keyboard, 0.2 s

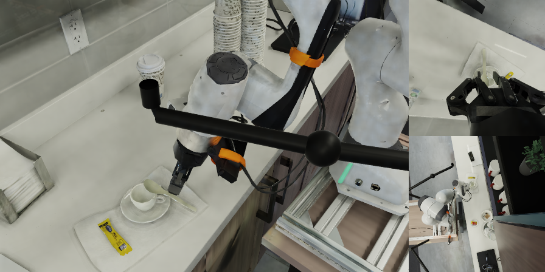R -72 633 530, -29 95 9, -27 1 -96, 42. Camera 729, -1 68 74, 100 2 0

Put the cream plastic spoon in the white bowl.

> a2 f15 w2 i1 q1 j1
